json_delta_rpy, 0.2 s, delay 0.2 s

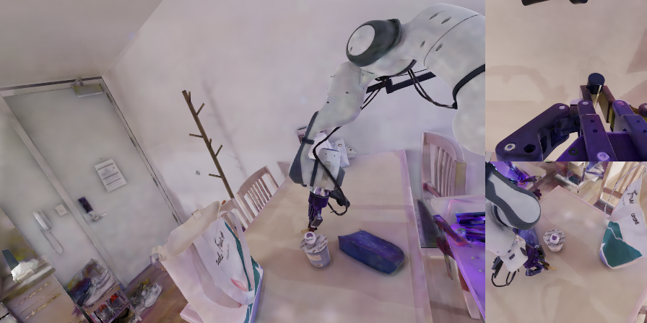R 548 -176 51, 44 20 -87, -41 91 0, 15. Camera 224 536 613, 57 -79 -23, -79 -47 -39

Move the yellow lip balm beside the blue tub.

{"arm": {"position": {"x": -0.1, "y": -1.1, "z": -5.6}, "rotation": {"roll": 0.0, "pitch": 0.0, "yaw": -0.2}, "grip": 0.00}}
